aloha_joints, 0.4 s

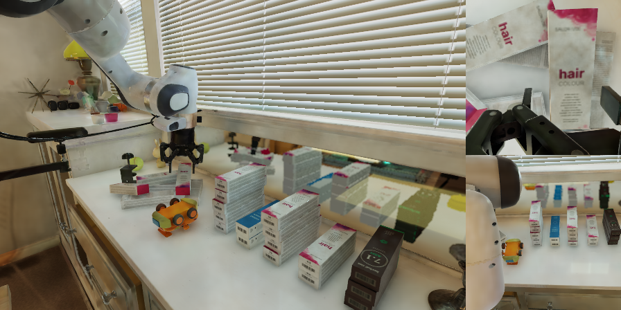R joints 4 31 18 -101 1 137 146, 631 275 90, 3 21 -98, 81 -57 -10, 73. Camera 215 -469 388, 63 72 -28, 75 -66 -2
[0.077, 0.540, 0.319, -1.766, 0.019, 2.388, 2.544, 0.83]

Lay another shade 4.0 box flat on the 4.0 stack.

[0.123, 0.580, 0.273, -1.762, 0.012, 2.448, 2.547, 0.83]
